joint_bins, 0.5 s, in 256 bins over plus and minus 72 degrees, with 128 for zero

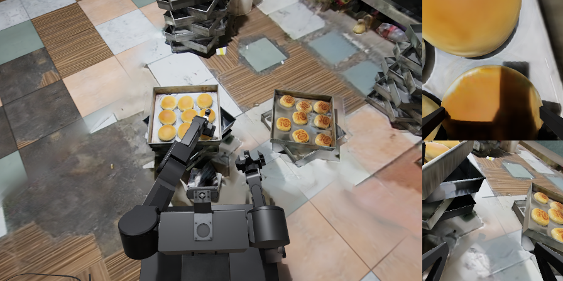R joints 5 10 4 -105 5 3 33, 438 -223 293, 92 1 -39, 12 -96 27, 99. L joints 54 8 -33 29 23 1 -66, 620 8 243, 24 -10 -97, -37 -93 1, 86. Camera -137 -33 1509, 48 0 -88, -3 -100 -2

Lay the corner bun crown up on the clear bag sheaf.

128 128 128 128 128 128 128 253 129 125 129 147 128 132 110 213
